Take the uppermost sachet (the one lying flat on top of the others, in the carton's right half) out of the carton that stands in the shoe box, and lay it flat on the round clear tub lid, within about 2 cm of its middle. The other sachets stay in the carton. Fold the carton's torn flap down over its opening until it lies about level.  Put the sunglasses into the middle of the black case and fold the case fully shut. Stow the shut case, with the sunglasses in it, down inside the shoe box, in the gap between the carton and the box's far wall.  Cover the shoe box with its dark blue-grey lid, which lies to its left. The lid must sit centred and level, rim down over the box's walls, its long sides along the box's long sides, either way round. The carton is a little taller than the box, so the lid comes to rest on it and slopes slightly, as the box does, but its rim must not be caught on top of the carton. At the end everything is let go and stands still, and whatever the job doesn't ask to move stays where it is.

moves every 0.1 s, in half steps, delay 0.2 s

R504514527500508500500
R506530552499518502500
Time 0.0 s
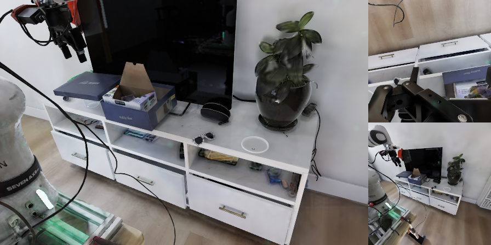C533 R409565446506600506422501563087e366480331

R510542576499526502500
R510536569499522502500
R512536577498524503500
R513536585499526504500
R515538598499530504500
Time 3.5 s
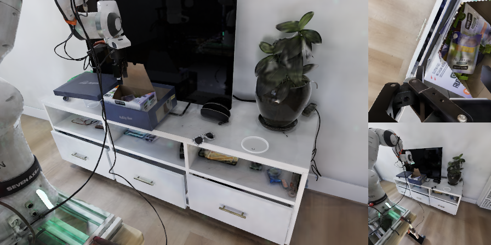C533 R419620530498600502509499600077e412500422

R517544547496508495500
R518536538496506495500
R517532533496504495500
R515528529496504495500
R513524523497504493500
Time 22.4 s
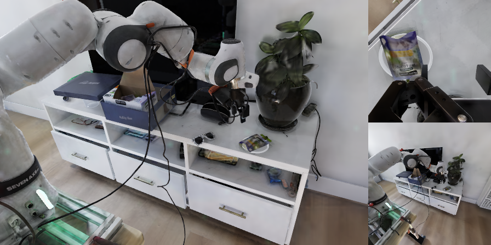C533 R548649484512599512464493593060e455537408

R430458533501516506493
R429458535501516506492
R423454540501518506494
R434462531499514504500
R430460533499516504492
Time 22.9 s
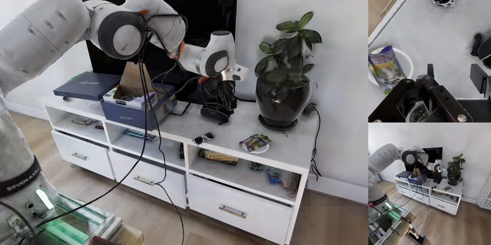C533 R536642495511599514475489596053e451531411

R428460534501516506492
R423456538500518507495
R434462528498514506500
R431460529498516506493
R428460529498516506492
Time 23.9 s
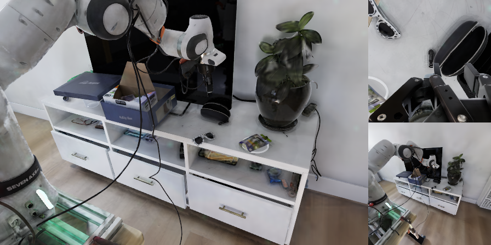C533 R518630515509598518495482598032e441522418

R430464523495514508500
R429462525496514507493
R428462529497516508492
R423460533497518508494
R432468523497514508500
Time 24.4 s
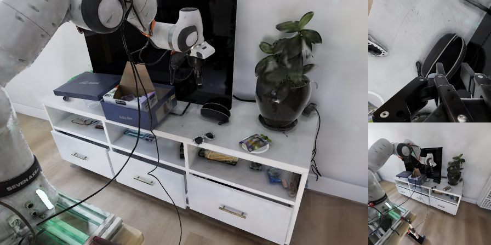C533 R508625524509598519504480598022e437520421

R430466526496514507492
R429466528496516507492
R424464536497516508494
R436470528496512507500
R434472528497512505494
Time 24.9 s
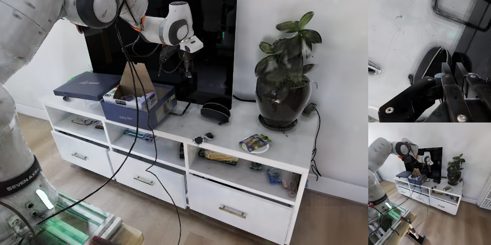C533 R497620533508598521514478597014e432518424

R431472532497514505494
R424472539497516505500
R436476528497512505500
R434478528497512505500
R433480530497512505500
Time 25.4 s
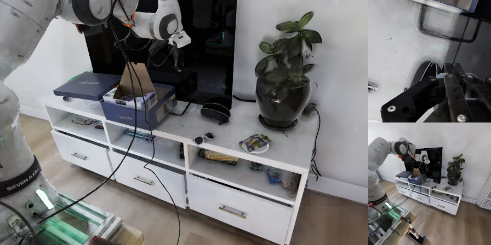C533 R486616542508597522522477595008e427517427

R424478536497512505500
R438482526495510504500
R431486529495508504496
R430492530495510504500
R423496538496510502500
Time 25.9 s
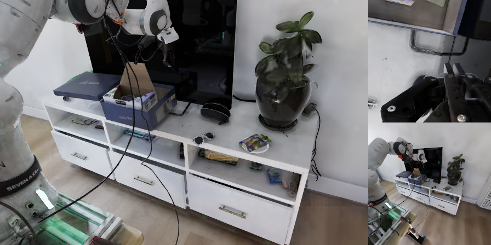C533 R474612550508597523528475593008e422517430

R437500530496508502500
R433504533494508501500
R432506534494508501500
R426506540496510499490
R440506533496508499496
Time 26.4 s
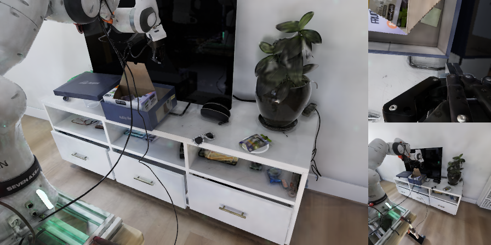C533 R461611557508597524533475591004e416518433

R436506532496506499497
R434506531496506499500
R428504534497506498500
R418506527495506497500
R410508520495504497500
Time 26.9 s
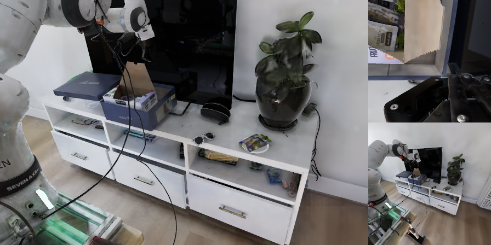C533 R448611565508597525537474589000e410521437

R426508511493502496500
R440514478492502497500
R454518446491502496500
R466520432491502496500
R466518410489502498500
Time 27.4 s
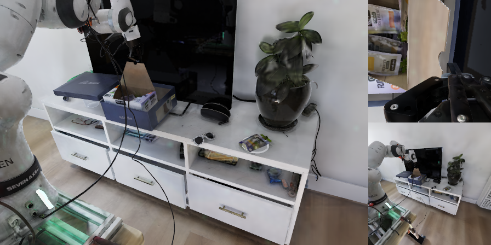C533 R432612569507597524538475589000e404520438

R460516397487500498500
R459512394487500498500
R455528389484498499500
R454540391484498502500
R459542399486498500500
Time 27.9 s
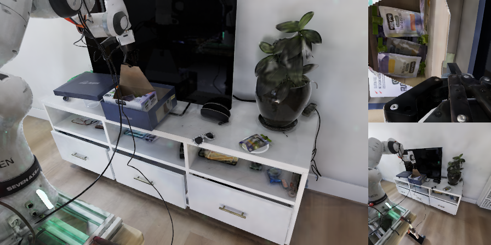C533 R426616558506598519540481590000e403513435

R461552407484498502500
R461556414486498503500
R465550429489498502500
R468548443491498503500
R472544455492498502500
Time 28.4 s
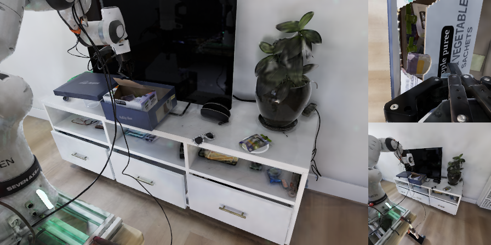C533 R421628544504600509540490591000e401509433

R474540466493500503500
R476532475
R478532483496498502500
R480530487
R481530490496498502500
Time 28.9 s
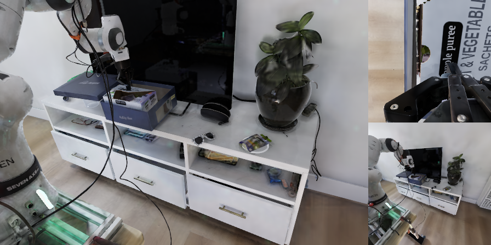C533 R420634539503600506540494591000e401510433

R481528492
R482526495
R482526498
R482524498498498503500
R483518501
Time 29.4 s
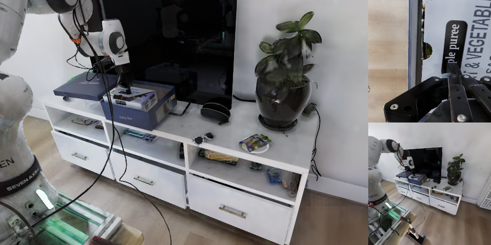C533 R420638538502600504540496592000e402512434

R484512502
R483508503
R484506502
R484506502
R483506501
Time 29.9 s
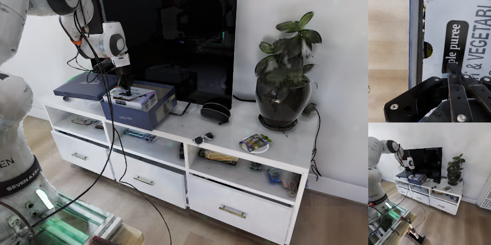C533 R419639538502600503540496592000e402513435

R486506500
R490504501
R496502499
hold
R502502497
R502502497
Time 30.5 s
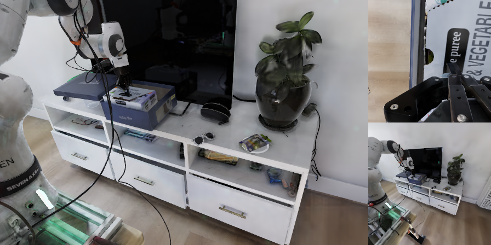C533 R417640538501600504539496592000e402513435

R502502497
R502502497
R502502497
R502502497
R502502497
R502502497
R525468483
R550434471
R573430457499500497514
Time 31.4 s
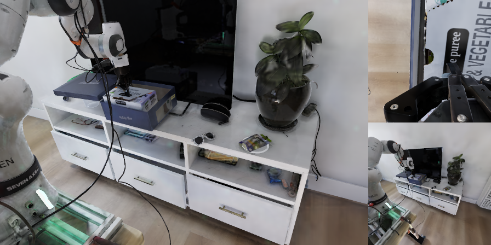C533 R417640538501600503540497592000e403512434

R587432444499500497514
R584446433498498499511
R580462426498498499515
R575474425500498500513
R574478427500498500513
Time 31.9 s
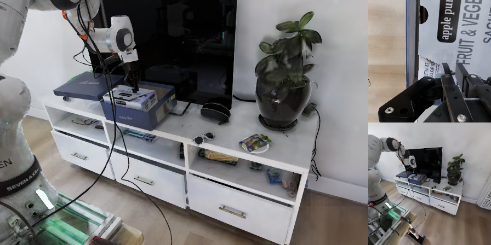C533 R433633532501600503540497591014e407508431

R552478443503498499506
R553478449504498498514
R556480451506496499514
R567480446506496499511
R576484442506492499515
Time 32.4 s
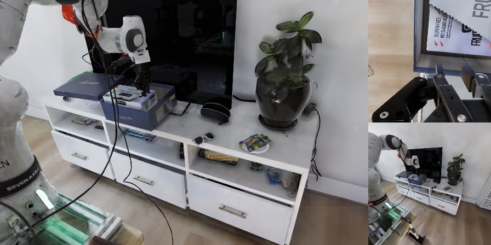C533 R446634523501600500539500592039e413505427

R580488440507490500514
R571488446507488500514
R567492448507484500516
R565494449506480499507
R552494457506482499506
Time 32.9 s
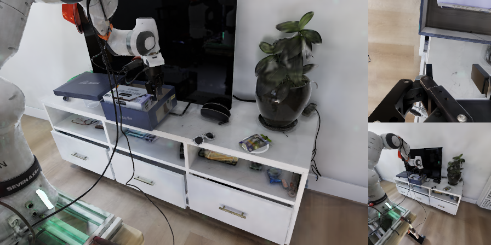C533 R463636512501600499532500595060e419504423

R556498458506478499500
R562504457506472499500
R552504465506476499500
R557512464506472499500
R562518464506466499500
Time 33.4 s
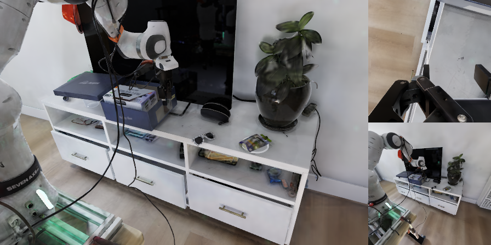C533 R474637504500600499520501598062e424505421

R548514474506472499500
R555520474504468498500
R562522474504462498500
R551516484503468495500
R561520483503464495500
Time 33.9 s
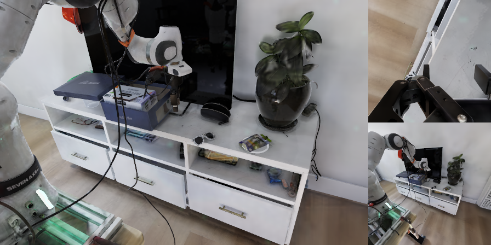C533 R483642496499600498501502600062e429507419

R568526480503458495500
R553518489505464496500
R560524485505462496500
R567526482503456495500
R554518490503464495500
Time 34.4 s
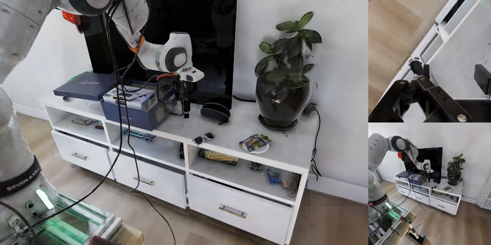C533 R493647490499600496480503598062e435511417

R557520490503464495500
R554520490503466495500
R553518492503464495500
R543512497503474495500
R539510499505476496500
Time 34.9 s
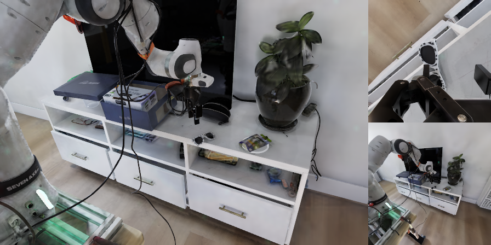C533 R502653484499600495459504591062e440516415

R534506503505478496500
R532504502503480495500
R529504503503482495500
R527502503503484495500
R527502503503484495500
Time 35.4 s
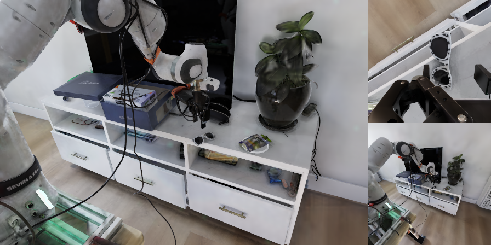C533 R507656482500600495449504586062e444519414

R527500503503486495500
R527500503503486495500
R521498504503488495500
R516496508503492495500
R512494510503494495500
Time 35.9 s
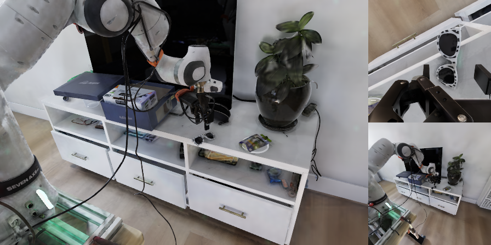C533 R510657480500600494443505582062e445521414

R510492511505494496500
R510490511505496496500
R511490509503496495500
R509490508503496495500
R506492506
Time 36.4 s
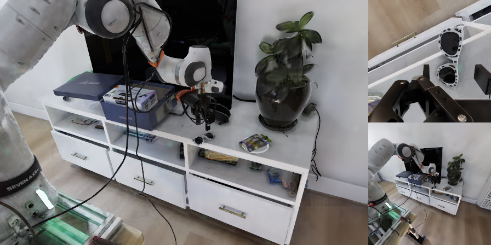C533 R511657480501600495442504581062e446522413

R501496503
hold
R497496498
R498498496
R496498495
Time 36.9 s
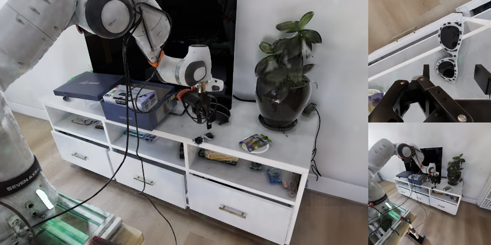C533 R511657482502600496440504580062e446522413

R496498495
R496498495
R496498495
R498498496
R498496496
R499496497
R499496497
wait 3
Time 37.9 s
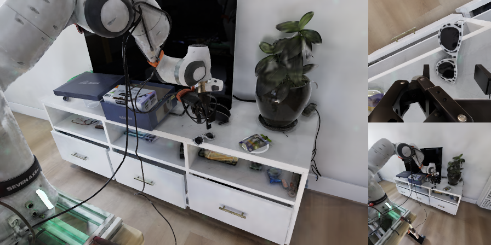C533 R511656481502600496440504580062e446521413

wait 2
R501528506500504500500
R502550508
R502568511500508500500
R504576512501508498500
R509572515501506498500
R511560519
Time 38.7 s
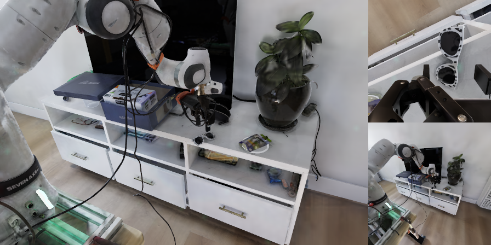C533 R510662480501600496441504581062e446523414

R513550520
R513540520
R514536519
R514530519
R513532516
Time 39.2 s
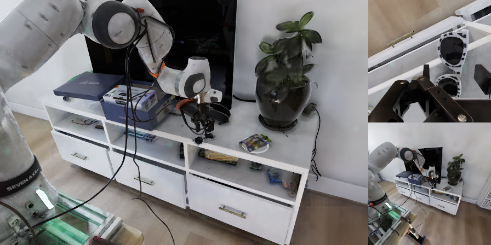C533 R509669480501600497441503581062e448529415

R513534516
R512534515
R511530517499504497490
R511524517499504497490
R511520517499504497492
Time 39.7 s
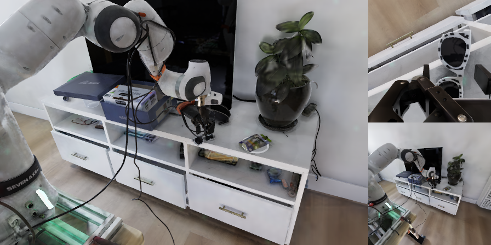C533 R510671480501600497442503581060e448531415

R511516517
R511516517
R510514514
R507512512
R504506505
